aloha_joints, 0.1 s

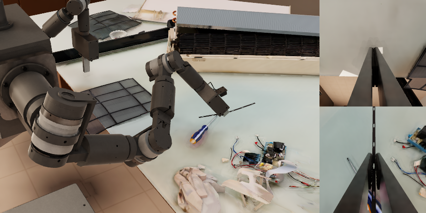R joints 154 -97 36 63 13 -88 -121, 614 -224 90, 62 -10 -78, -16 -99 0, 4. L joints -120 -79 118 -113 -32 134 -46, 368 383 39, -5 0 -100, 5 -100 -1, 0. Camera -180 -1076 898, 44 70 -57, 85 -53 0
[-2.089, -1.381, 2.051, -1.969, -0.566, 2.338, -0.799, 0.00, 2.685, -1.694, 0.623, 1.093, 0.234, -1.538, -2.118, 0.05]

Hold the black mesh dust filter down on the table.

[-2.102, -1.582, 2.256, -1.859, -0.452, 2.267, -0.930, 0.00, 2.682, -1.695, 0.625, 1.089, 0.236, -1.536, -2.115, 0.00]
